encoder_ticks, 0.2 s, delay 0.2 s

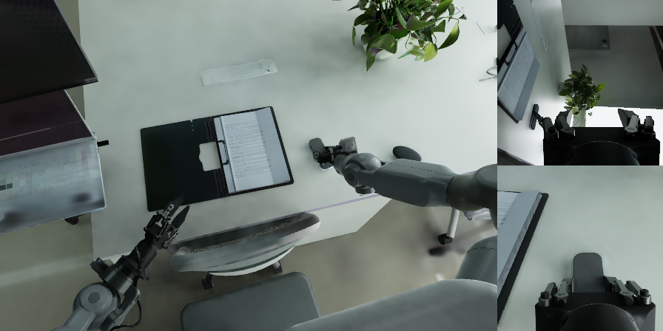R joints 4 34 -83 77 102 -1 16, 605 -366 12, 64 4 -77, 6 -100 0, 45. L joints 65 -25 5 -112 -134 12 19, 429 99 293, 66 -75 -3, 6 1 100, 72. Camera 121 23 1092, 41 -11 -90, -27 -96 0
2095,2430,1100,2918,3213,2032,2234,45,2783,1761,2105,775,525,2181,2268,72

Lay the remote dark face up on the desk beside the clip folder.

2092,2436,1100,2908,3215,2034,2230,0,2783,1761,2105,775,525,2181,2268,72
